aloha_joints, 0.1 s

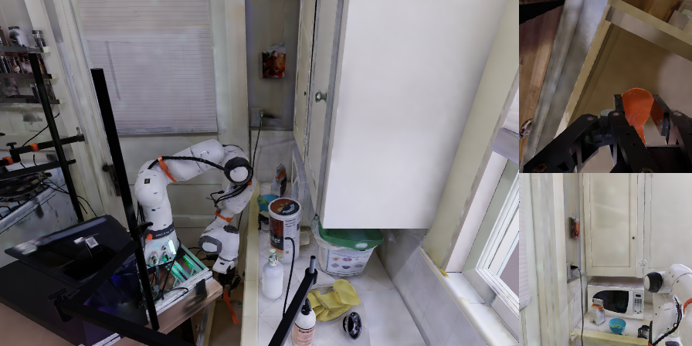R joints -29 67 0 -143 24 204 59, 171 -188 -246, -21 -8 -97, 92 -35 -17, 32. Camera -361 -999 892, 60 65 -46, 73 -68 0
[-0.510, 1.161, 0.006, -2.494, 0.418, 3.562, 1.037, 0.37]

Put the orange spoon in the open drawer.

[-0.604, 1.320, 0.001, -2.332, 0.317, 3.575, 0.994, 0.00]
